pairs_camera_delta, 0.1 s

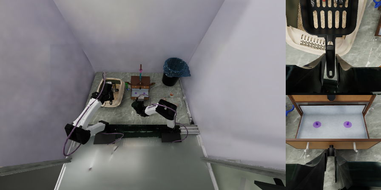R -32 52 1008, -1 -68 73, 100 3 4, 17. L -300 22 866, -16 -13 98, 99 -9 15, 21. Camera 957, 4 -50 -86

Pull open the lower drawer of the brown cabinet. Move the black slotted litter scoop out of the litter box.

R: position x=+1 y=+0 z=-1 rotation rx=+0.0 ry=+0.4 rz=-0.2 grip=+18 | L: position x=+2 y=+2 z=+0 rotation rx=-0.2 ry=+0.2 rz=+0.0 grip=-11
